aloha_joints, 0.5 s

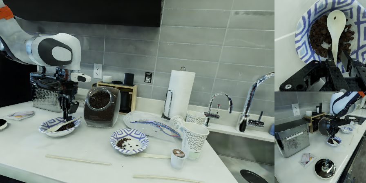R joints 42 13 -19 -126 7 139 17, 503 220 58, -2 1 -100, -1 100 1, 23. Camera 267 -280 301, 84 51 -18, 54 -84 11
[0.736, 0.234, -0.333, -2.206, 0.126, 2.429, 0.298, 0.26]

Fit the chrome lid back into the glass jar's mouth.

[0.792, 0.187, -0.280, -2.113, 0.080, 2.160, 0.300, 0.42]
